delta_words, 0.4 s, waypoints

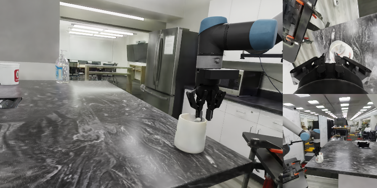R 225 169 548, 6 100 0, -97 6 -22, 28. Camera 283, 2 20 98, 100 -8 0

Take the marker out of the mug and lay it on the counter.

R left 42 up 28 near 2 tipnear 22 cw 6 tipright 1 open 1
